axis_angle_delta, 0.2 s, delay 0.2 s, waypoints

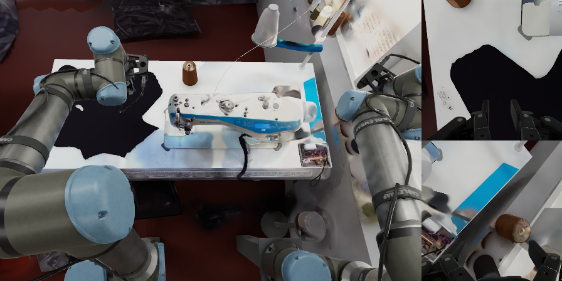R 531 -567 213, 26 -8 -96, 69 -68 24, 87. L 643 258 124, 15 0 -99, -99 -1 -15, 34. Camera 148 3 962, 31 -5 -95, -1 -100 5

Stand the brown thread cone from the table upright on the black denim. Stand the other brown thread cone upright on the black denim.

right position: 4.1 -5.5 -5.2; rotation: -0.46 0.29 0.84 12.5
left position: 8.2 -10.5 0.8; rotation: 0.00 1.00 0.00 5.0; gripper: 5.2
